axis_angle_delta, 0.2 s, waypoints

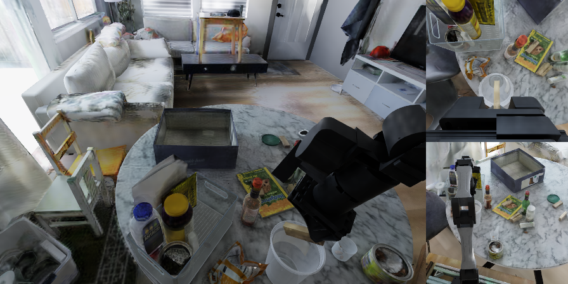R 383 143 203, 28 3 -96, 14 -99 1, 12. Camera 378 444 583, 57 -55 -62, -66 -75 5

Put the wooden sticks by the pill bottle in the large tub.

position: 0.3 0.1 -4.2; rotation: -0.12 0.99 0.00 5.5; gripper: 0.5
